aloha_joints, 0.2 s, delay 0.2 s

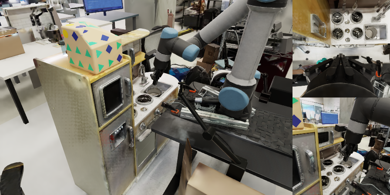R joints -181 -91 138 -151 -90 -1, 421 127 355, 25 0 -97, 0 -100 0, 1. Camera -86 940 869, 48 -69 -54, -82 -57 0
[-3.162, -1.597, 2.406, -2.630, -1.565, -0.024, 0.02]

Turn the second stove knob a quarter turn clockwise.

[-3.218, -1.142, 2.143, -2.784, -1.555, -0.078, 0.00]
